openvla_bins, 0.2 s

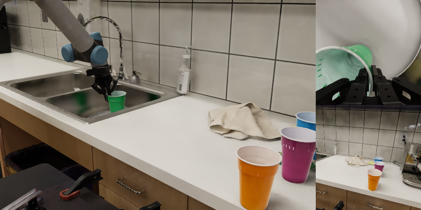R -233 -35 1558, 19 94 30, -98 16 14, 5. Camera 429, 0 -95 -31

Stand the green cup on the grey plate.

127 127 128 128 128 128 67
